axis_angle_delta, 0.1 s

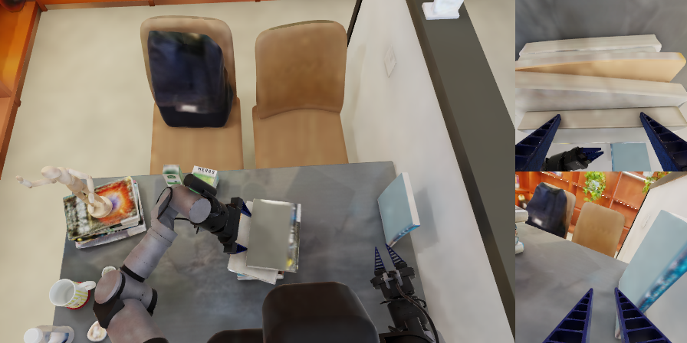R 301 -334 141, 98 15 -15, 19 -92 35, 29. L 379 72 134, -8 -49 -87, 99 -17 0, 103. Camera 80 57 1268, 41 -2 -91, -6 -100 0

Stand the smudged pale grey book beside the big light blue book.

right position: -0.4 3.8 0.1; rotation: -0.67 -0.51 0.54 11.9; gripper: 3.0
left position: -0.3 -1.8 0.1; rotation: 0.04 0.00 -1.00 1.8
